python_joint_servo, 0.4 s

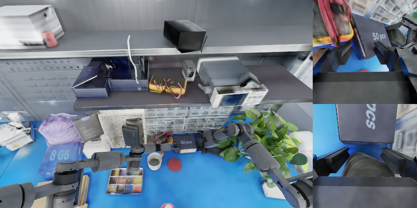R joints 117 -82 -85 -58 26 63 -90, 639 -274 29, 33 25 -91, 94 4 35, 72. L joints 47 110 -18 -16 7 1 -105, 612 -116 48, 42 -63 -65, -28 -77 57, 50. Torso joints 111. Base. Camera 104 4 926, 72 0 -70, -1 -100 -1
right.servo_j([2.042, -1.440, -1.487, -1.013, 0.449, 1.096, -1.562])
right.gripper.move(0.072)
left.servo_j([0.820, 1.916, -0.313, -0.281, 0.126, 0.021, -1.828])
left.gripper.move(0.050)
torso.move(0.111)
base.move(0.000, 0.000, 0.000)

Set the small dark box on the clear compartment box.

right.servo_j([2.050, -1.450, -1.492, -1.001, 0.435, 1.087, -1.559])
right.gripper.move(0.073)
left.servo_j([0.801, 1.978, -0.358, -0.175, 0.139, -0.022, -1.796])
